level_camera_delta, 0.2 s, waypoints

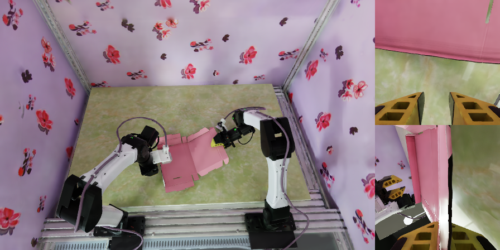R 128 915 487, -85 42 -31, 46 88 -9, 2. L -143 889 363, 16 99 6, 33 0 -95, 26. Camera 986, 1 84 55, 100 -1 0

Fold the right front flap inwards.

R494513520522492505498 L500499502501499500501
